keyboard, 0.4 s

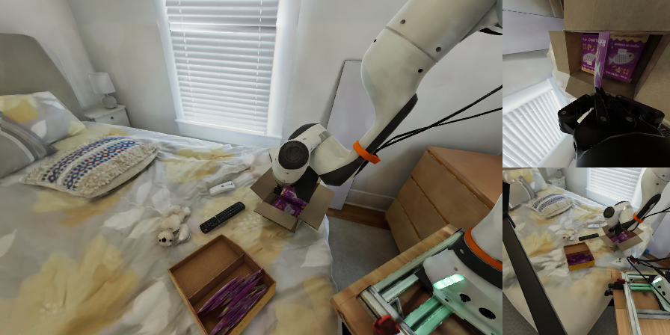R 144 472 588, 11 76 64, -44 62 -65, 6. Camera 624, 2 56 83, 100 -4 0

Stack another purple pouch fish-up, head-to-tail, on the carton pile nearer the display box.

> d3 f25 s2 x6
